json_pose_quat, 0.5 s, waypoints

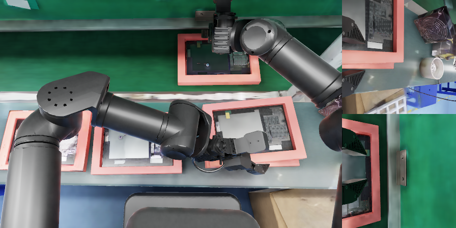R 670 -113 133, 58 0 -82, 0 -100 0, 45. L 259 -245 82, 7 -71 -70, -99 -10 0, 49. Camera 149 1 852, 30 5 -95, 2 -100 -4
{"right": {"position": [0.670, -0.113, 0.133], "rotation": [0.000, -0.953, -0.001, -0.303], "gripper": 0.045}, "left": {"position": [0.259, -0.245, 0.082], "rotation": [0.257, 0.686, -0.618, 0.286], "gripper": 0.049}}

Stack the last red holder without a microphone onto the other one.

{"right": {"position": [0.669, -0.113, 0.133]}, "left": {"position": [0.258, -0.245, 0.060], "rotation": [0.258, 0.687, -0.618, 0.283]}}
